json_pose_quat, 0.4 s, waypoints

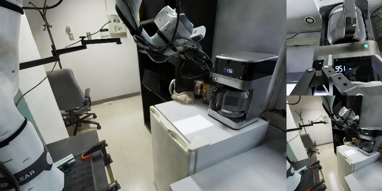R 756 115 318, 66 -16 -74, 22 97 -1, 67. Camera 216 -391 510, 32 85 -41, 92 -39 -8
{"arm": {"position": [0.756, 0.115, 0.318], "rotation": [0.361, 0.103, 0.926, -0.045], "gripper": 0.067}}

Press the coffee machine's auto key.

{"arm": {"position": [0.729, 0.112, 0.323], "rotation": [0.357, 0.108, 0.927, -0.042], "gripper": 0.088}}
